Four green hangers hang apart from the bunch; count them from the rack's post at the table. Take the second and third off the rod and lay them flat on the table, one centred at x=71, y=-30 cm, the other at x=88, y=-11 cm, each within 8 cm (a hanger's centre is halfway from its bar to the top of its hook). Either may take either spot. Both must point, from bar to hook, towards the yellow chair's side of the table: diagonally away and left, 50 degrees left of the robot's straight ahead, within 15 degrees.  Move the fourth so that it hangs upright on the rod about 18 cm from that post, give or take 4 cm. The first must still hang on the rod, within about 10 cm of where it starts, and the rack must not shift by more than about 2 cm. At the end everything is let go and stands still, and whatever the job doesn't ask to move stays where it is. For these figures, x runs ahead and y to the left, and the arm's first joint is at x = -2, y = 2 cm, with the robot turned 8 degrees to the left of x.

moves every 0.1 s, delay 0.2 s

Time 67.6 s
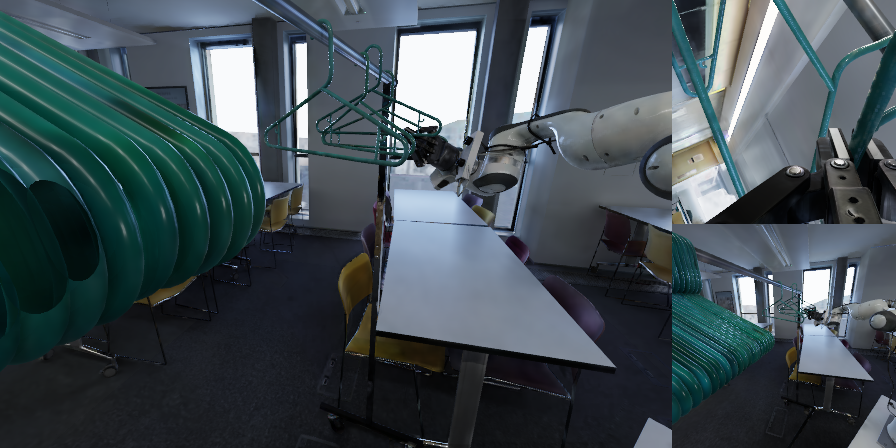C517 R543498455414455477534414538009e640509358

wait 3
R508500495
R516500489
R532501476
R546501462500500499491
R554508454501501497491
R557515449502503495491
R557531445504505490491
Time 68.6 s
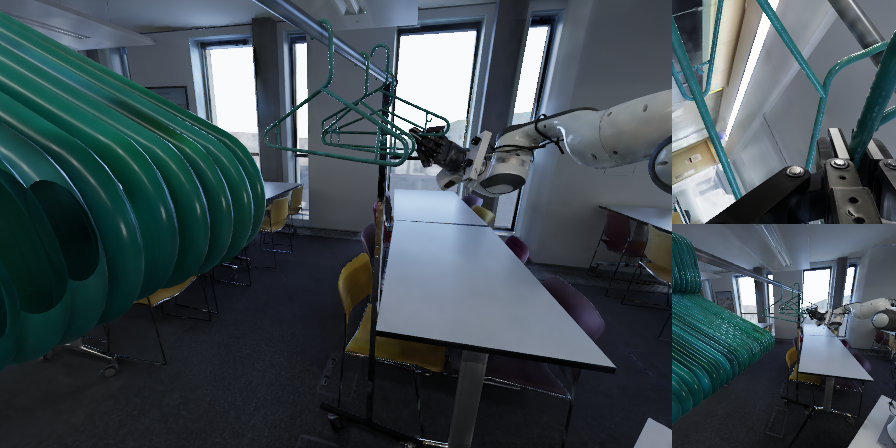C517 R552498452414455477534414538009e643506354

R557545443506506486491
R557557444507508483491
R557564446508509481491
R554569452508510479491
R550572458509511478491
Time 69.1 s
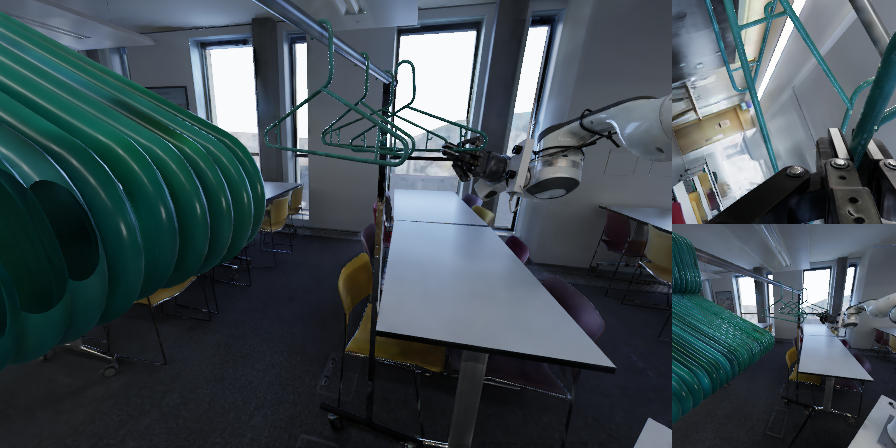C517 R572512440406472483522407530009e651498338

R545575467509511477491
R541576474509511476491
R537577487510511476491
R533577496510511475491
R529577508510510475491
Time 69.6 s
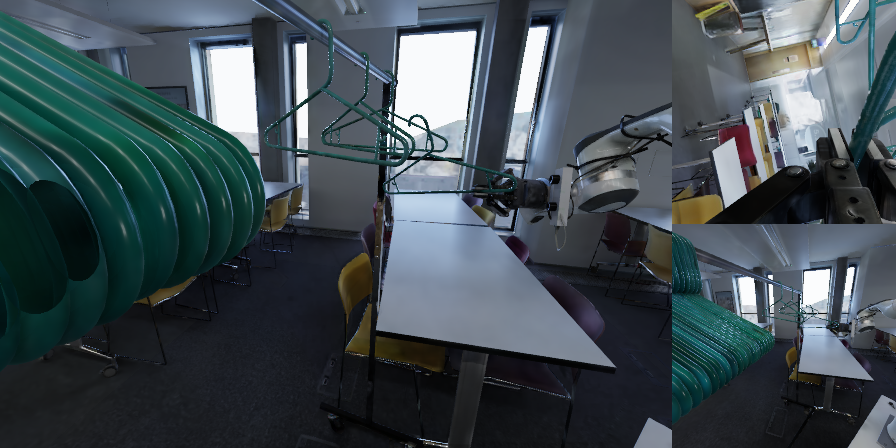C517 R589540435400501498499402520009e656495326

R525577516510509476491
R522576523510508476491
R520578529509507476491
R517579533509507476491
R515579536508506476491
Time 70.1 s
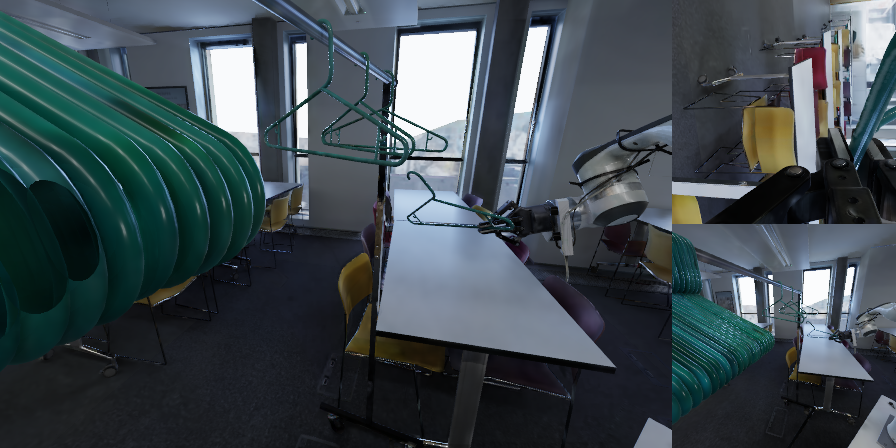C517 R600567445406529517473405513009e655495327

R513577539508506475491
R511575543508506475491
R508572546509506475491
R505570549509507476491
R502569551510507476491
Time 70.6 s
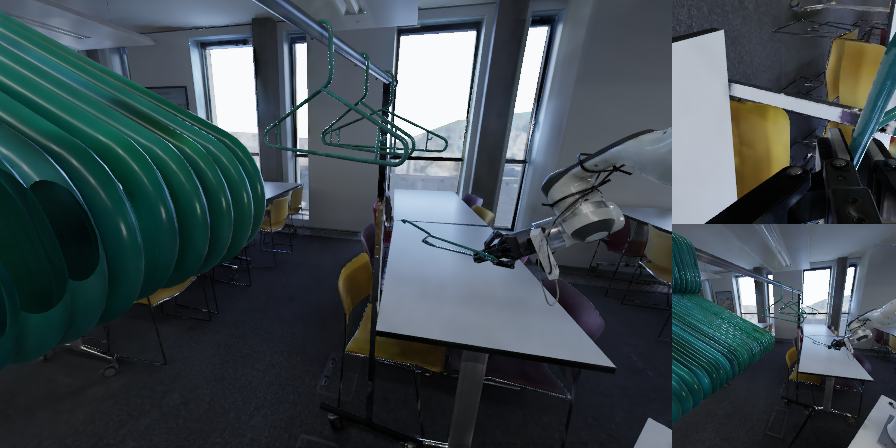C517 R606596461423554533446417512009e651499339

R500568552510507476491
R499570554510507476491
R498571555509508476491
R499574555508507479491
R499576555508505481491
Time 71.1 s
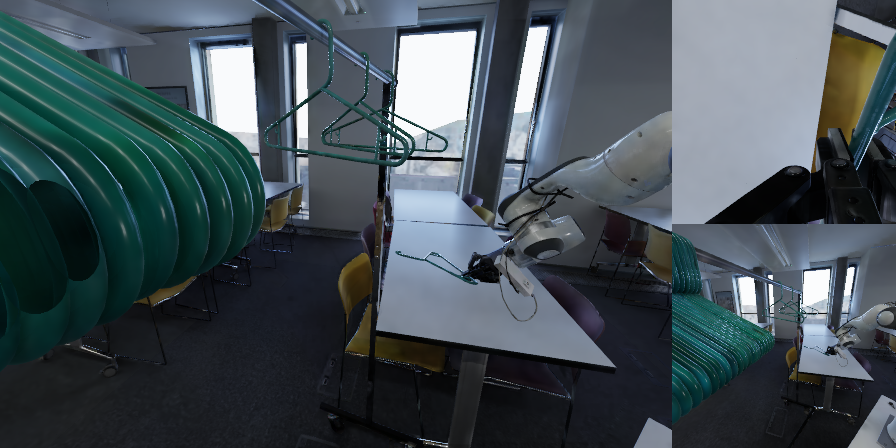C517 R608621478448570549425435514009e643508357

R501578552506503485491
R504579550506502487491
R504573542505500491491
R504566535504499494491
R504551526504498495491
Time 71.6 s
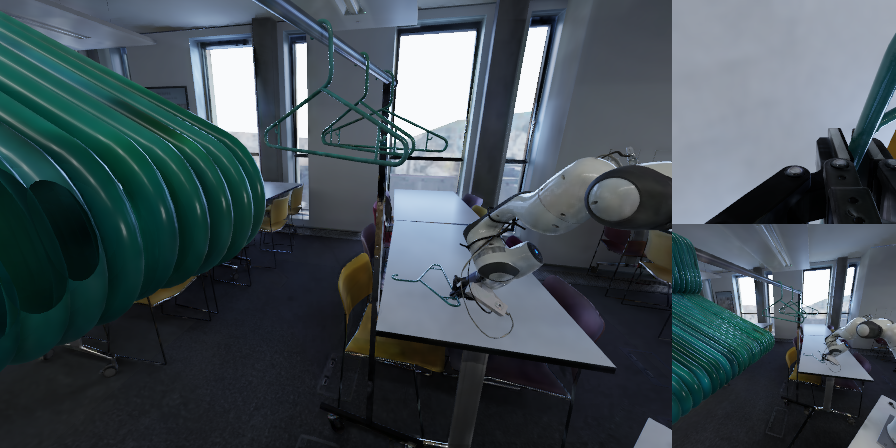C517 R608649492465575556416448517009e633527375

R503538520503498496491
R500525515503498497491
R499517511503498498491
R499509508503497498514
R499504506503497498513
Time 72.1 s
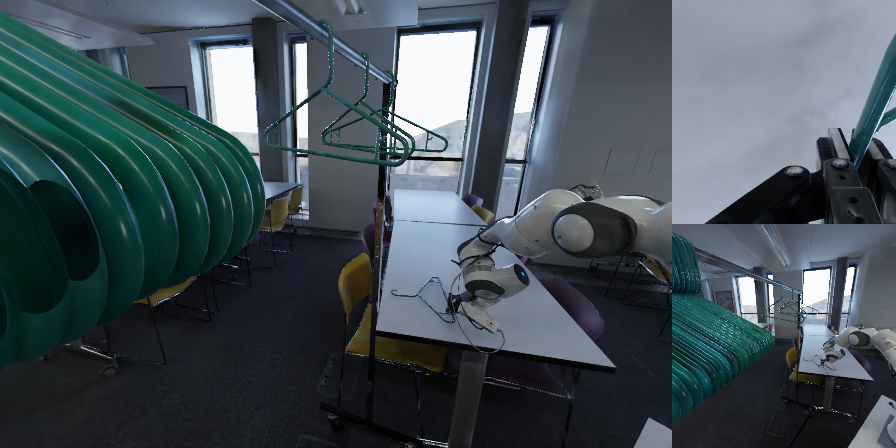C517 R609666497467576557415450518009e630541383

R500500505502497498513
R500499504502497498500
R500500502502497498500
R501502501501497498500
R501502500501497498500
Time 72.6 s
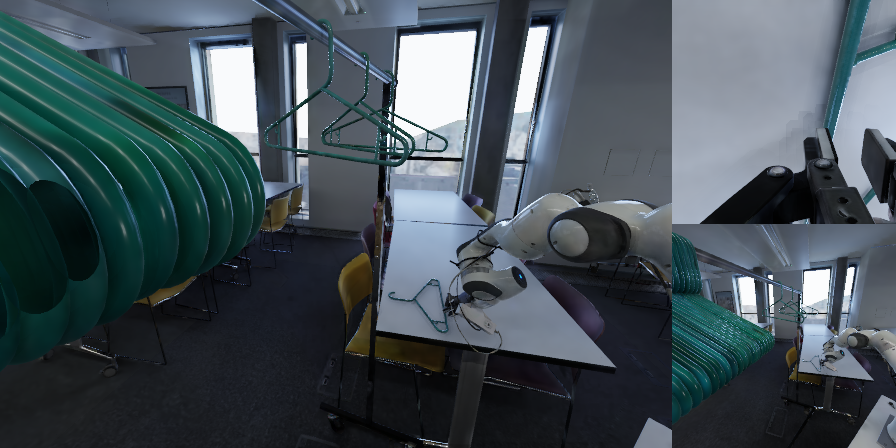C517 R609666499467575558415450517022e630543384

R500502500
hold
hold
hold
hold
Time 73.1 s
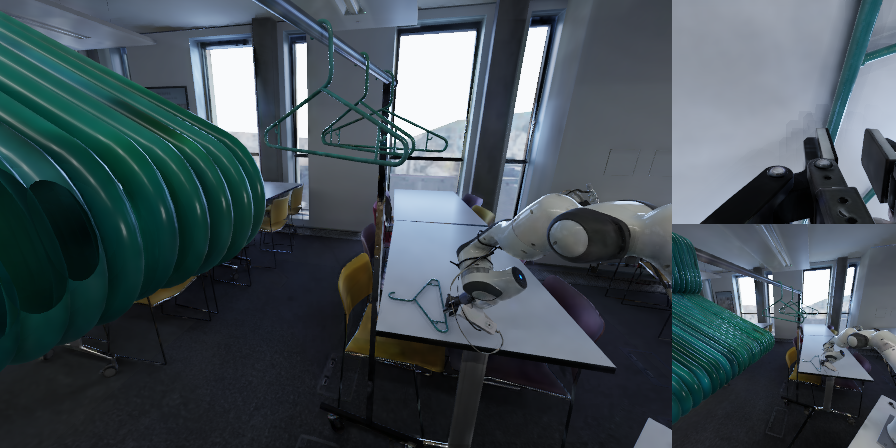C517 R609667499468575557414452515022e630543384

hold
R500491497
R501483494
R500468487500499503504
R498453481499498505500
R492435468498497511507
R486423458496495515500
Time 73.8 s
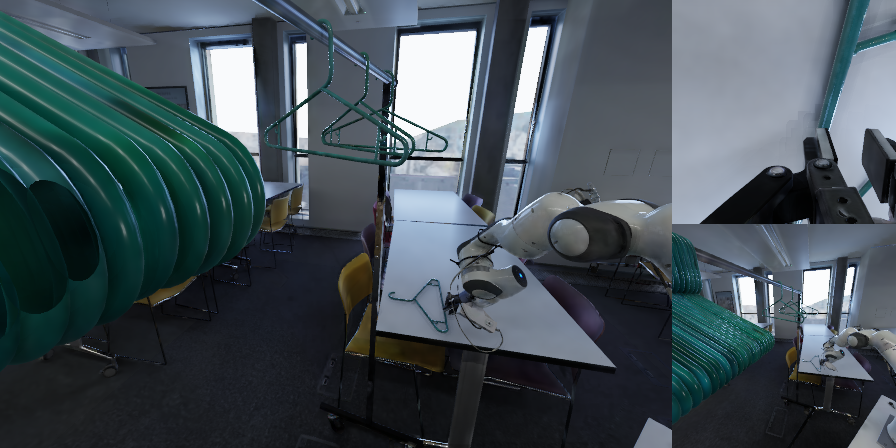C517 R609662499467574558414451514026e631539382

R479416448495493520505
R474415441494492523500
R470417437494491525500
R468421436493491525500
R467424436493491525500
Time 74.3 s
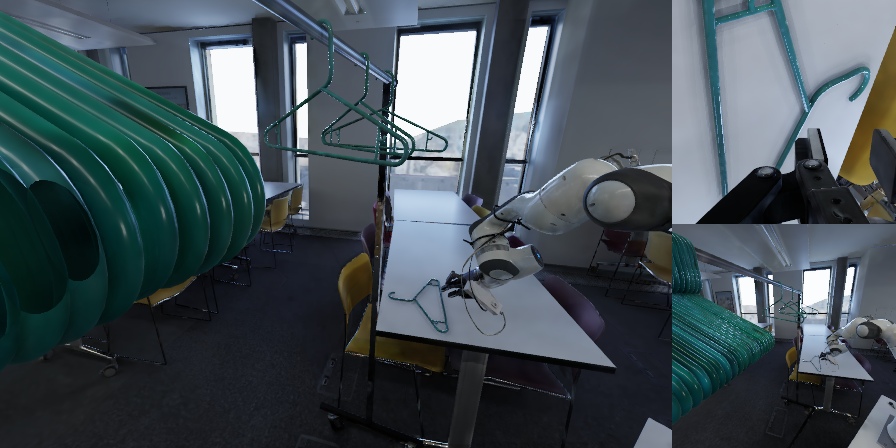C517 R600635491447565555426433509031e637522371

R466427437493491525500
R466428438493490525500
R467429440493490525500
R468429441493490524500
R469429442493491524500
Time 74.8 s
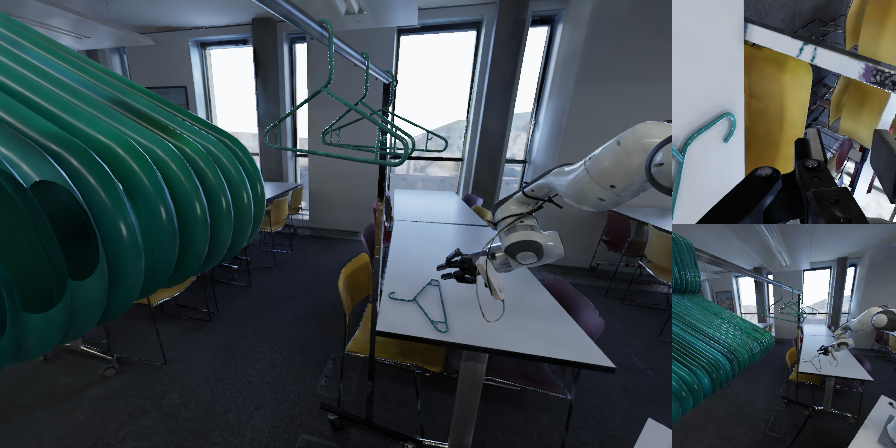C517 R586608476423546544451413506031e644507356

R469428443493491524500
R470427444493492524500
R471426446494493524500
R472425447494493524500
R474425448494493523500
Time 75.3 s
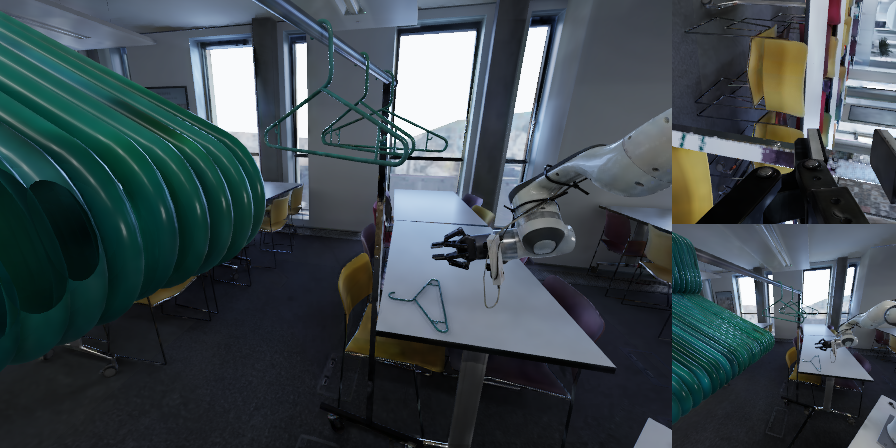C517 R572582460408521532480402506031e647500344

R475425448494493523500
R475425449493493523500
R475426449493493523500
R474427449493493522500
R473428449493493522500
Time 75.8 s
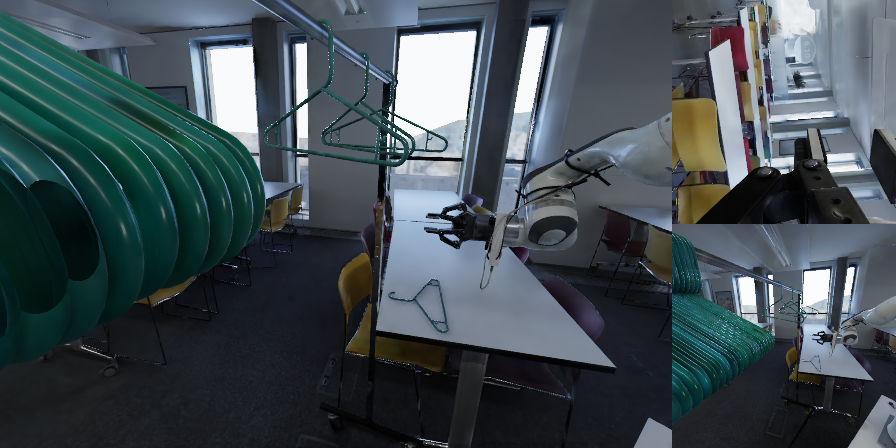C517 R560554446403493522509401510031e648497332

R474431451493493522500
R475434452493493521500
R479445458494493519500
R482453463494494516500
R488467471495495512500
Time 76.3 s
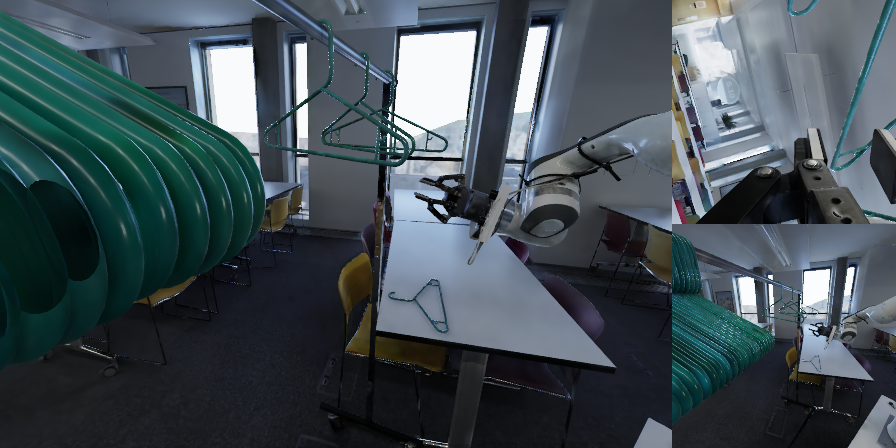C517 R549527432407466514535408515031e649495323

R493476477495496509500
R498487483496497506500
R501494487496498504500
R503498489496498502500
R503499489496499501500
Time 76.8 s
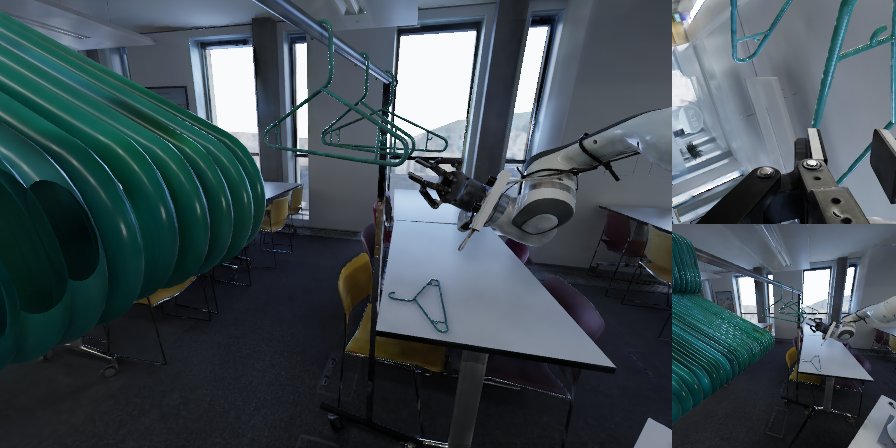C517 R544518426411457511545412518031e649495320

R503499489496499501500
R503499489497499501500
R502499490
R502499493
R502499497
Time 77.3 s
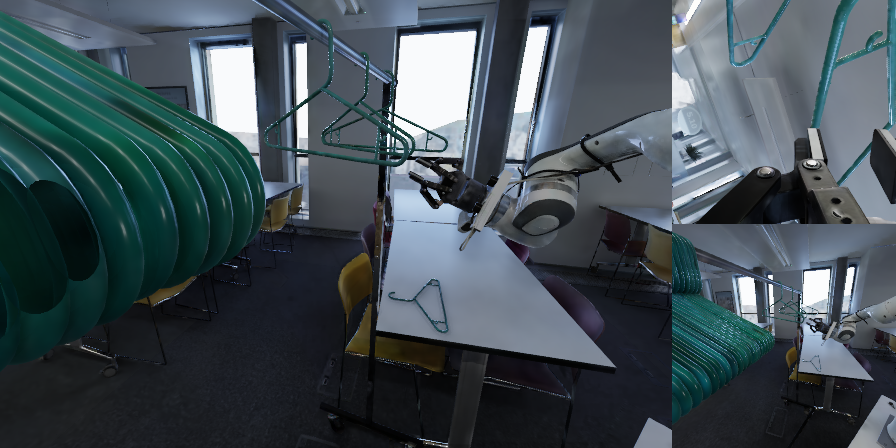C517 R545518425411456511545413521031e649495319

hold
R501500502
R501501502
R500501502
hold
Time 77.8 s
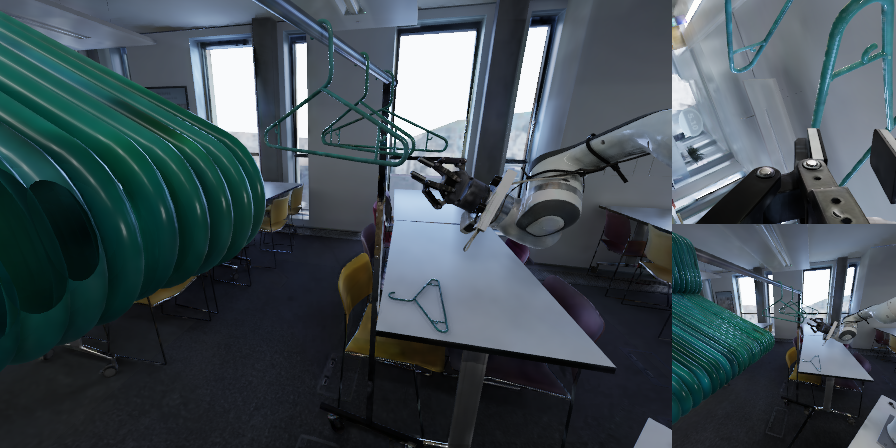C517 R545517423411456512546414521031e650494317

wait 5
R491497502
R484494503499499500500
R470487506
R459482510
R455481512
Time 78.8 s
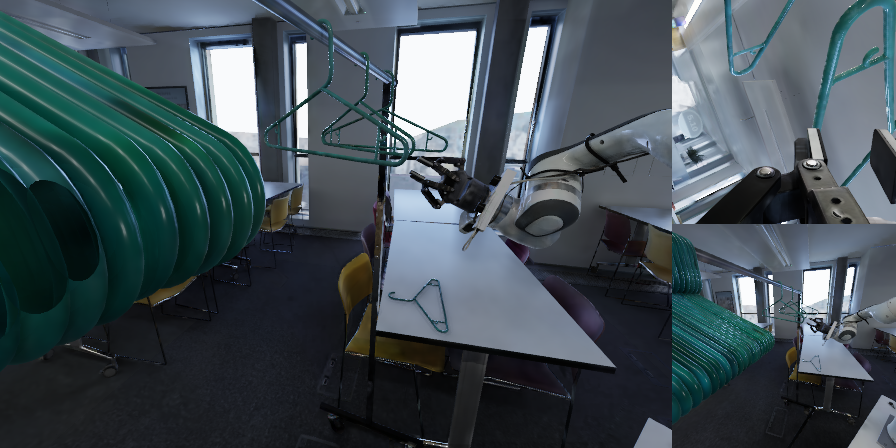C517 R543516422411455511546414522031e649494318

R456483513
R464487513
R471491513
R476494513
R479495512
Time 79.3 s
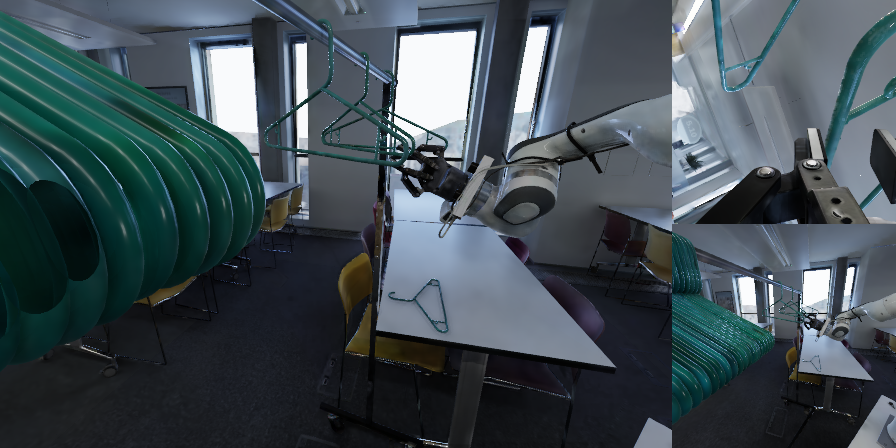C517 R531509423411455510546414522031e646495321

R483497510
R487498509
R491499508499501499468
R492500507499501499468
R493500507499501498471
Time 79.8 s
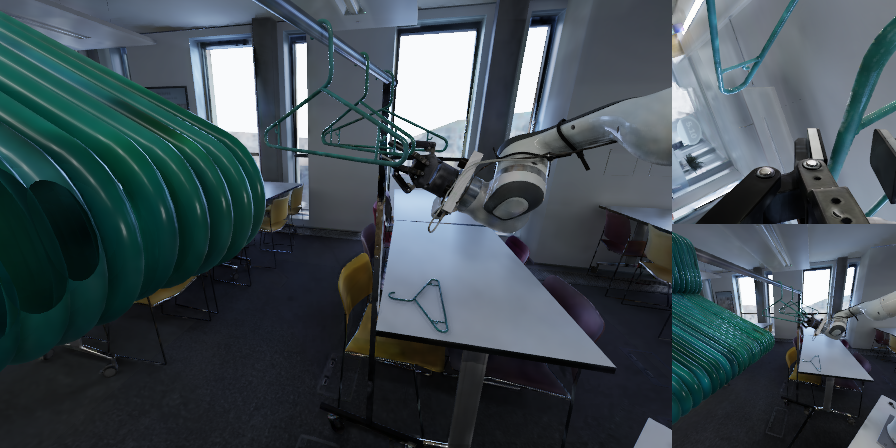C517 R527508425411455510546414522028e645495323

R493500506499501498481
R494493505499501499491
R495487504499501499491
R498478503500500500491
R500472502
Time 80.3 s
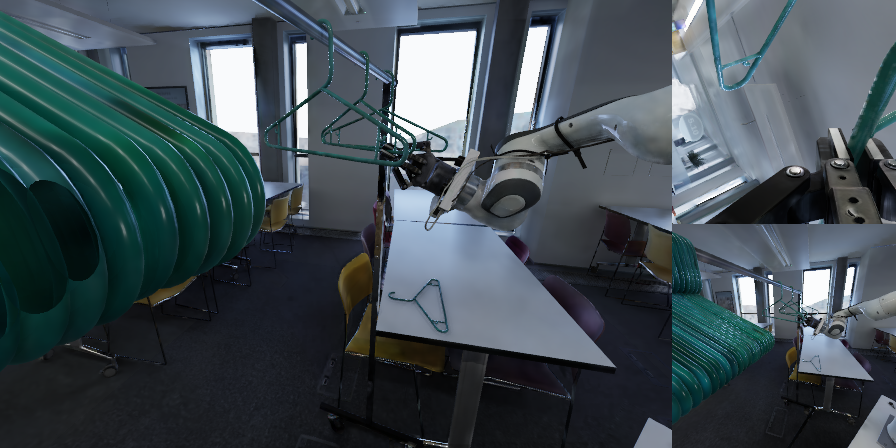C517 R525507426411456511546414523009e645495324

R501474501
R502478499
R502486497
R503492496
R503496496
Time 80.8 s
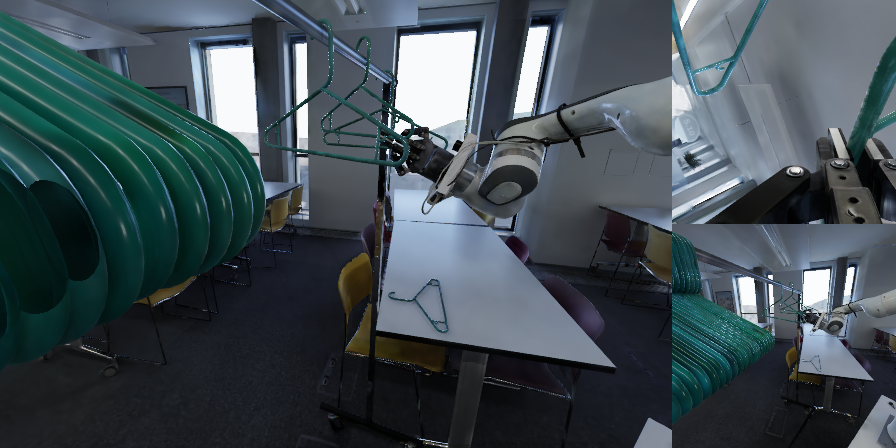C517 R525499427412454511547415523009e645495324

R503498496
R503498496
R503498496
R503499496
R502501496
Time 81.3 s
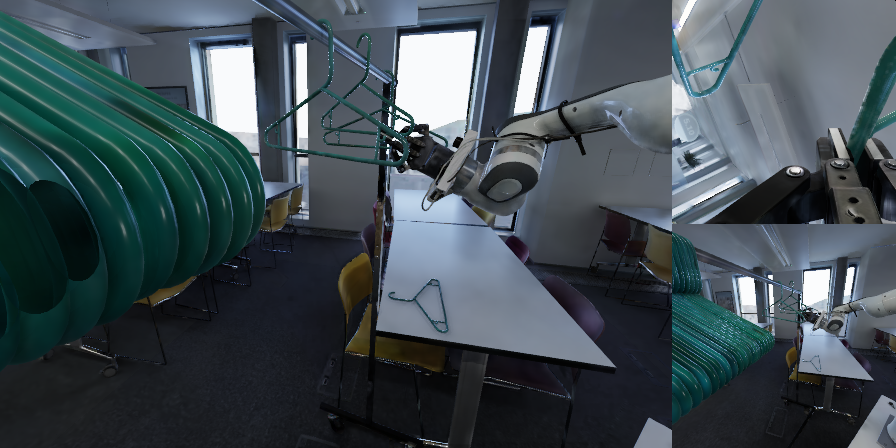C517 R525497427412455511547415523009e645495323

R502502497
R501503498
R501504498
R501503498
R501502498
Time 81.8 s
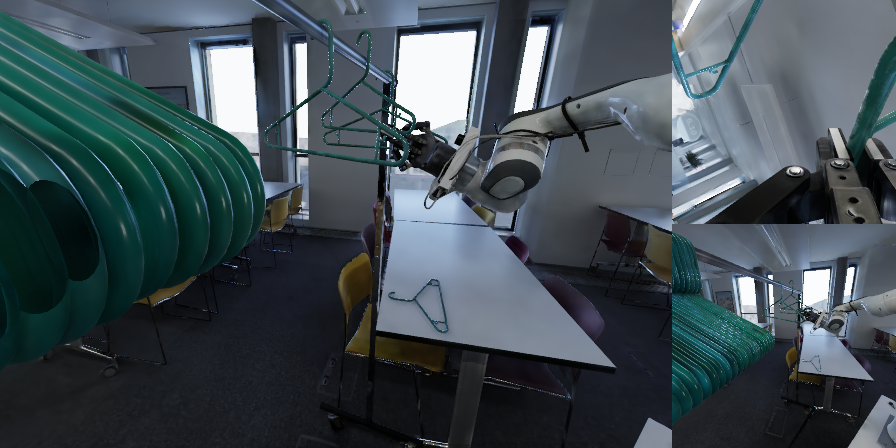C517 R525497427411456511546414522009e645495322

hold
hold
hold
hold
hold
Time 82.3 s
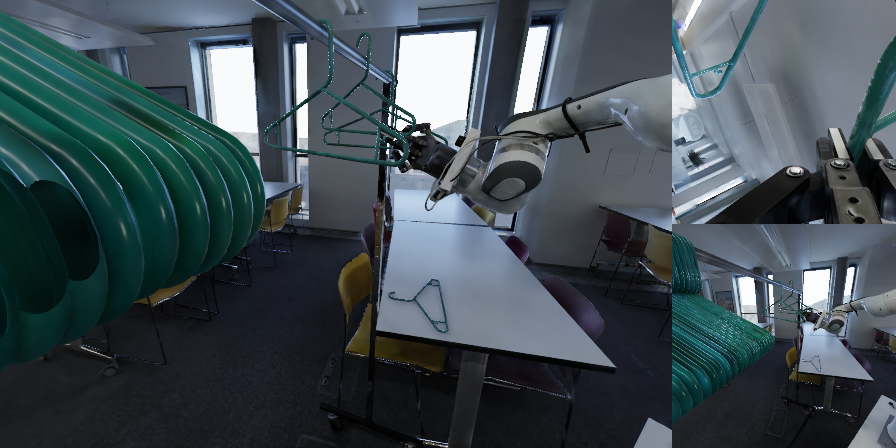C517 R525498426411456511545414523009e646495321

hold
R505499492
R510499483
R520499468500500500491
R529499456
R535503456500501498491
R539508459500502497491
R545520471500503494491
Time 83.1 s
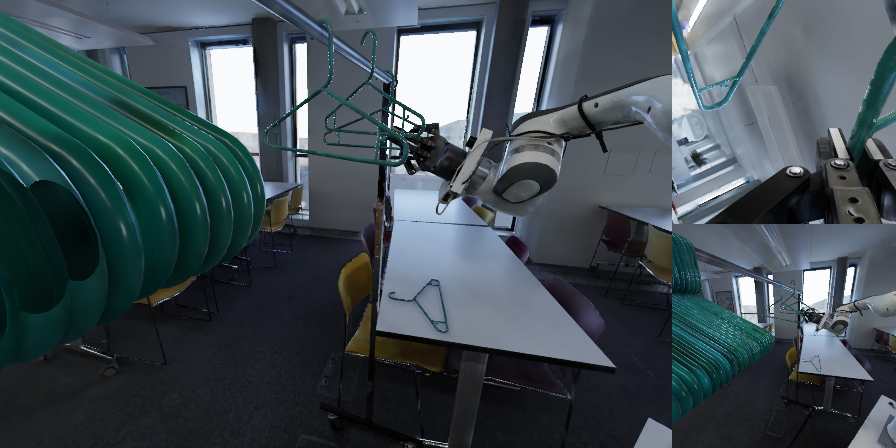C517 R531498417410457510544413522009e650495313

R549531480501503491491
R556544494501504487491
R561552504502505484491
R564556512502506482491
R563557516502506482491
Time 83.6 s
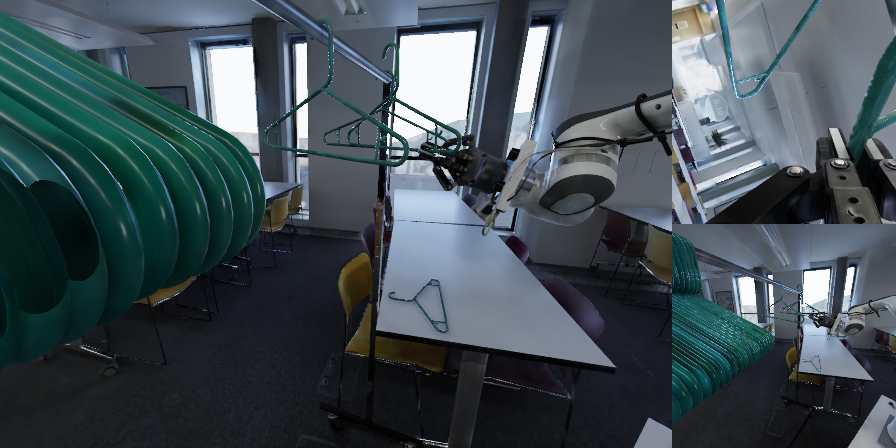C517 R549511412406470514532407519009e656496299

R561557518503506481491
R559557520503506481491
R558556523503506481491
R558556526504507481491
R557557530505507480491
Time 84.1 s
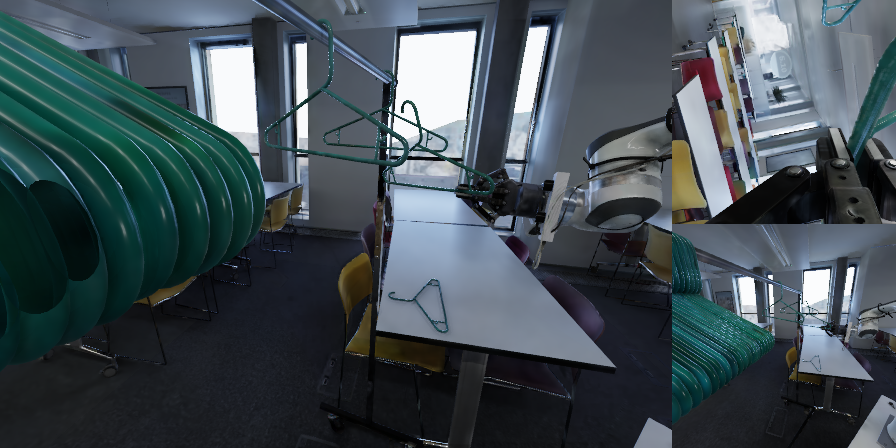C517 R573535419403495522509402516009e658496295

R556559534505507479491
R555561537505507478491
R555562540505506478491
R554563542505506478491
R555562544505506479491
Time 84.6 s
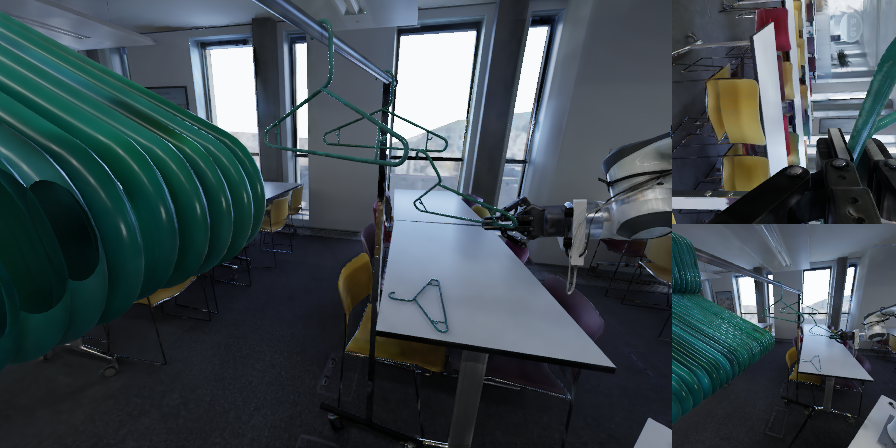C517 R595558427407519531484402512009e657496299

R555561547505506479491
R555561548505506478491
R555562549505505478491
R556562549505505478491
R557562550505505478491
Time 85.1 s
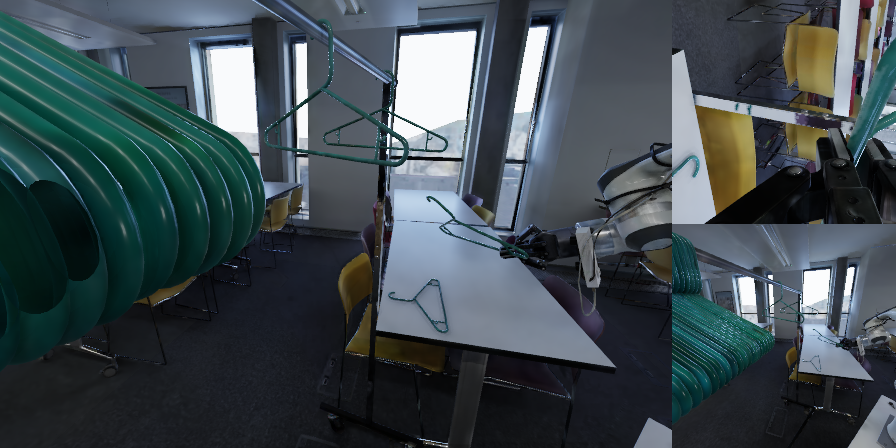C517 R616582439418541540460409512009e656494312

R558563550505505477491
R560562549504505477491
R560562549504504477491
R561562548504504477491
R562562549504505477491
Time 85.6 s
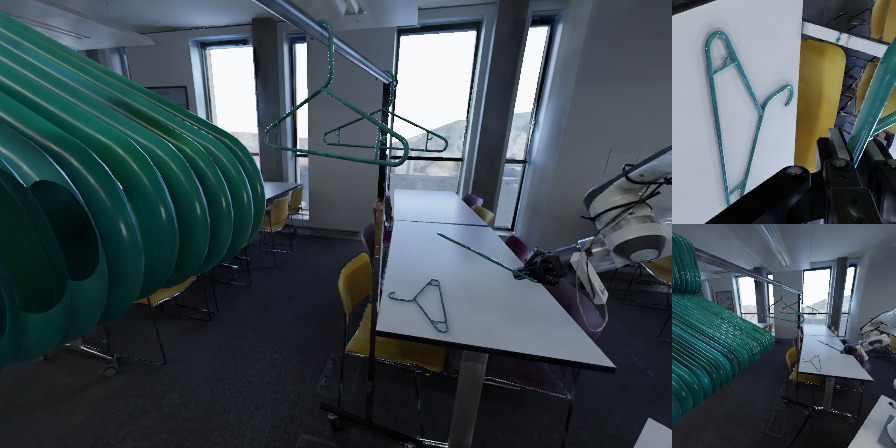C517 R637605451436559549438422513009e656496329

R561564550504505477491
R560566551505505478491
R555570552505505480491
R551574552504505482491
R542578550503504486491
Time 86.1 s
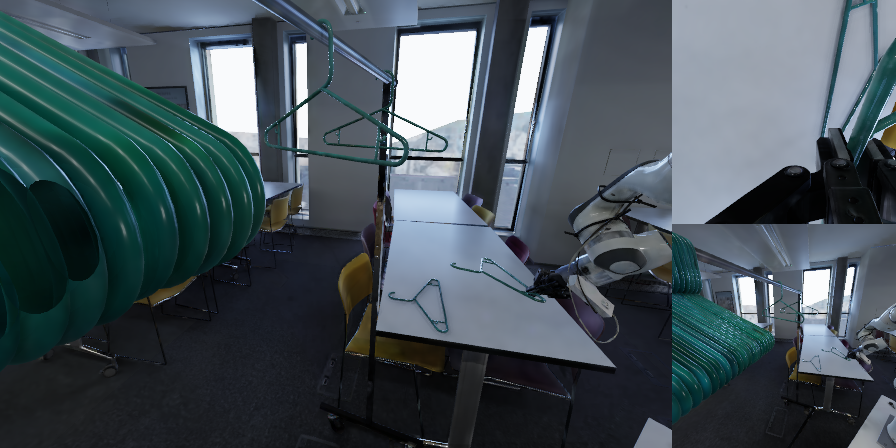C517 R659627463458573555420442516009e657503349

R535581549503503489491
R526577543503502492491
R520573538502501494491
R514559530502501495491
R509547525502500496491
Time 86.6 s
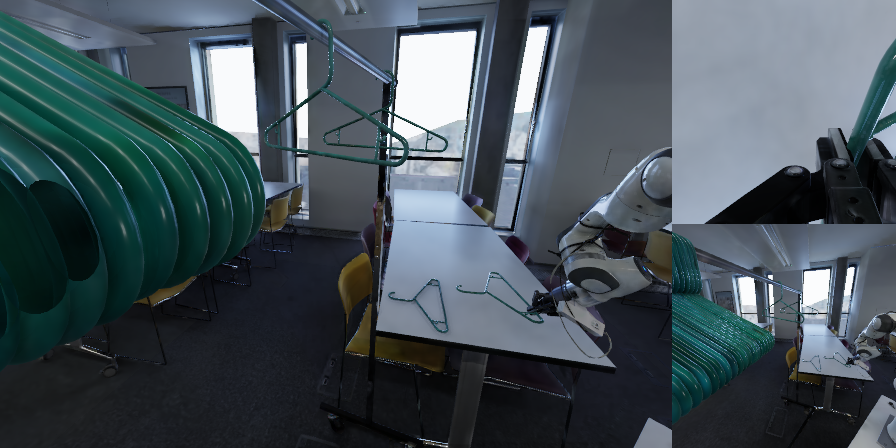C517 R670653474469576557414452518009e658517370

R506534520503500497491
R504526516503501498491
R503517513503501499514
R503511511502501499513
R502507511502500499513
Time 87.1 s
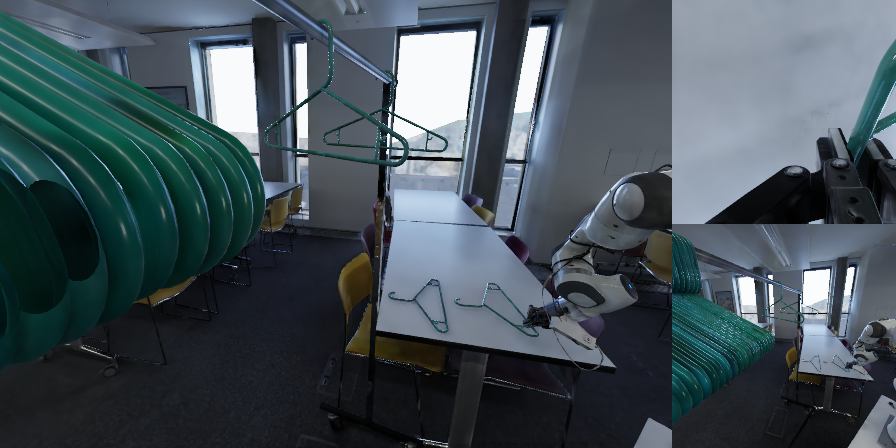C517 R672665478471577557413454518009e658527379

R502506510
R502507508
R502508507
R501508506
R501507504
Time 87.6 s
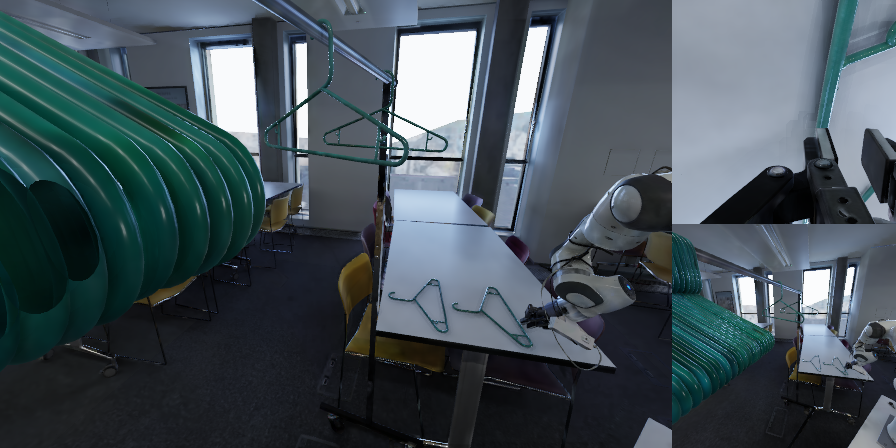C517 R672665479471576558413454518022e658528380

R499504503
R499501502
hold
R500498500
R500498499
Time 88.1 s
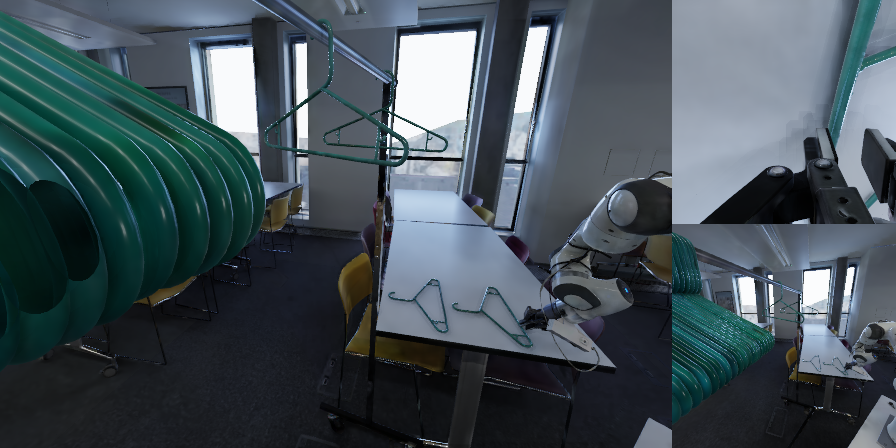C517 R673667481471576558413454517022e659530381

R500498498
R500498498
R500498498
R499498498
R499498498
R499498498
R499489495
R499481491
R494466484499499503504
R488454476499498505500
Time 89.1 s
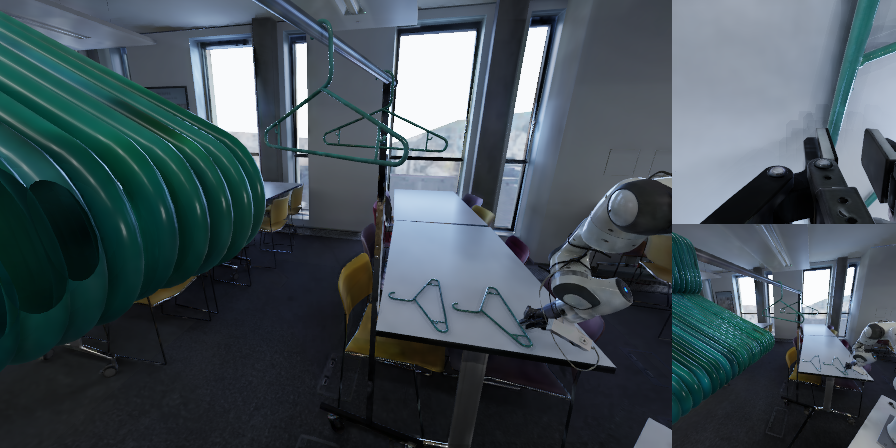C517 R673666481472576559413454517022e659528380

R474441465497496510506
R461432456496494514500
R447429449495492518500
R440429445494491520500
R436433442493490521500
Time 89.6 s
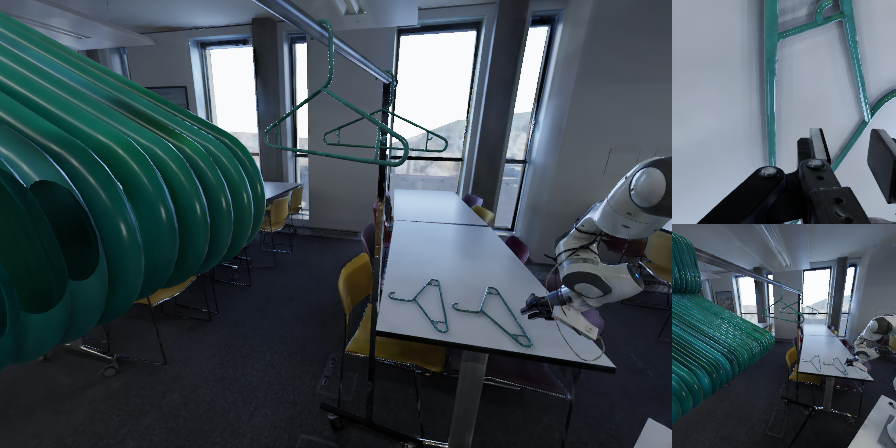C517 R666648474463574557416447515029e658516369

R434436441493490522500
R433439441492490522500
R433442442492490522500
R433443443492490522500
R434444443491490522500
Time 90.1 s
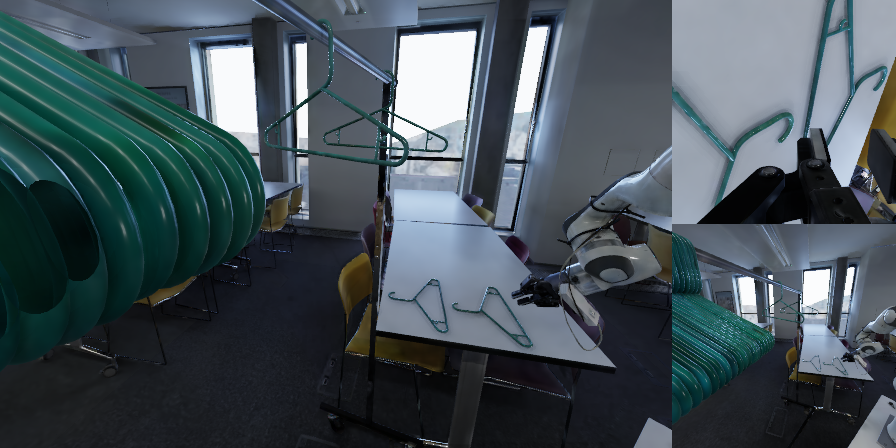C517 R645627461442565549429430509029e657503350

R434444444491490521505
R434445444491490521500
R434444445491490520500
R434444445491490520500
R435443446491490520500
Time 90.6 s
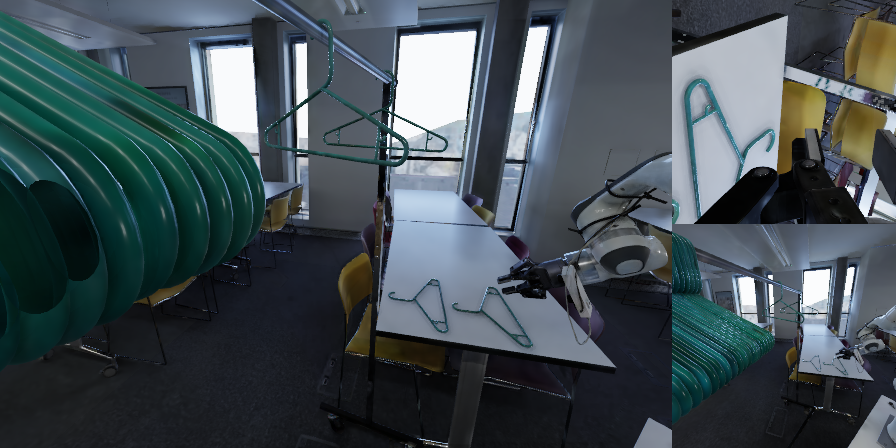C517 R618604443420547536451413506034e655496331

R436442447491490521500
R437440449491491522500
R439439450491491522500
R440438450491491521500
R441438450491491521500
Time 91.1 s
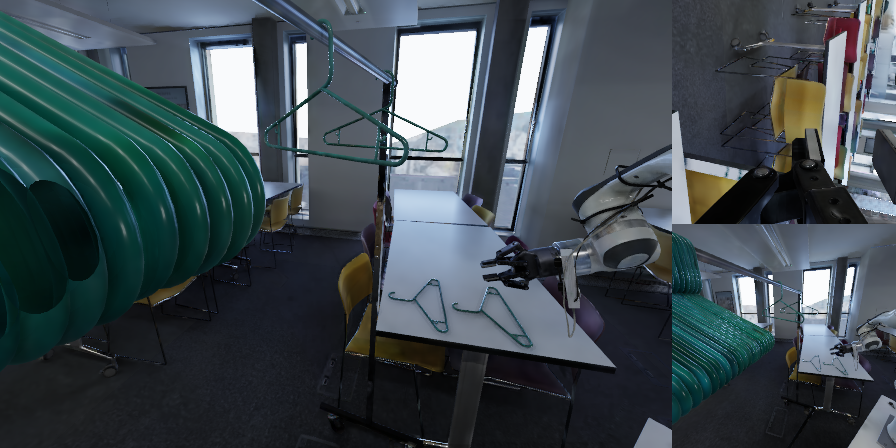C517 R594584427406528522473404507034e654494317

R441437450491491521500
R442436449490491521500
R443436449490491520500
R444436449490490520500
R445436450491490520500
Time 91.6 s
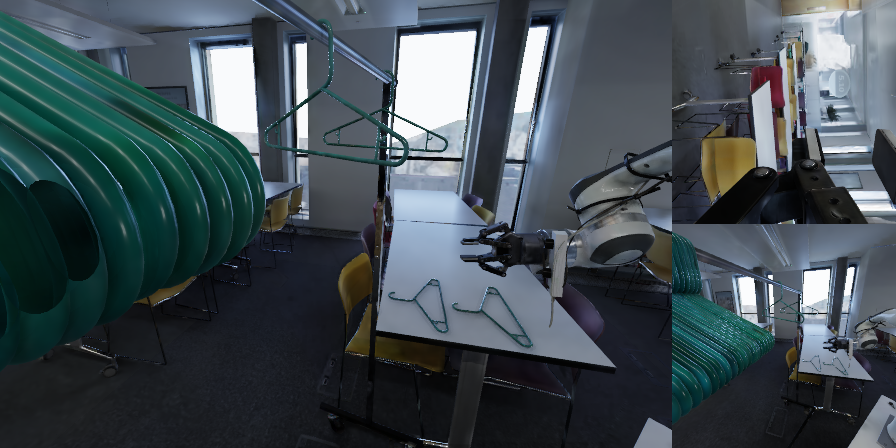C517 R571562412401504511497401511034e655495305

R446436450491489521500
R446437451491489521500
R446438452490488520500
R447439455490488520500
R447439458491488519500
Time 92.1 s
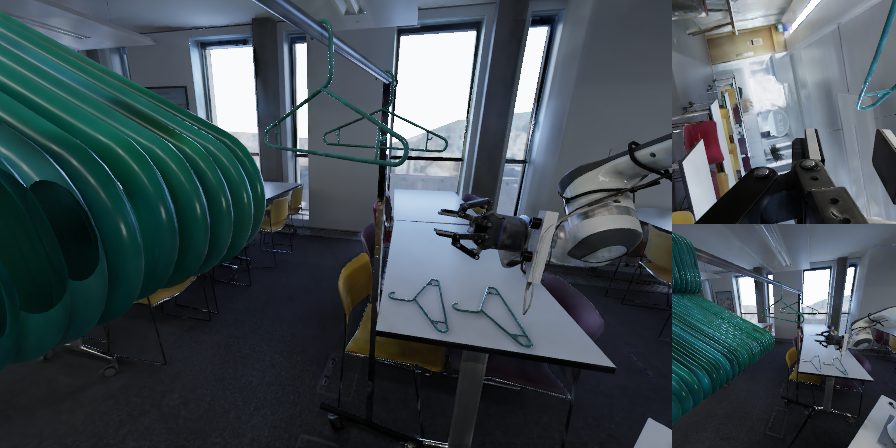C517 R549540395402480501520404518034e657496298

R453446465492489517500
R458453471492490515500
R468464480493491512500
R475473488493492510500
R484483495494493507500
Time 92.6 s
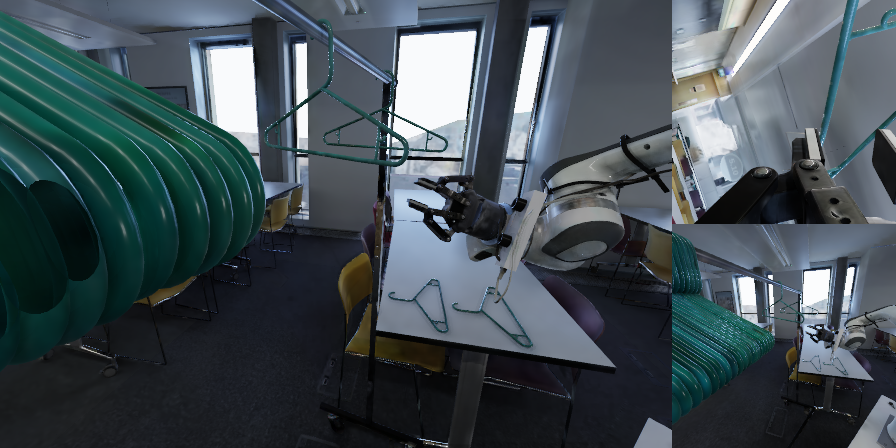C517 R532522381408462494536410525034e657496298

R490489499495495505500
R494492501495495504500
R495492500496495503500
R495492499496495503500
R495492499496496503500
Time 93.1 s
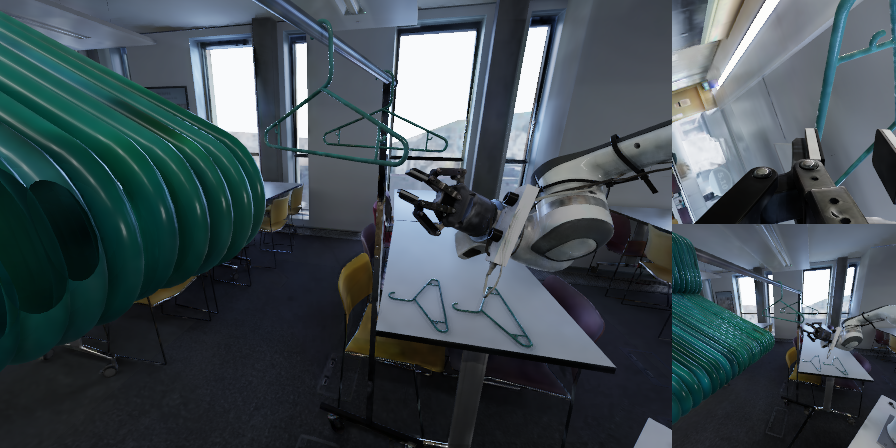C517 R529520380409458493539412527034e656495300

R496494500497496502500
R498497501497497501500
R500498502
hold
hold
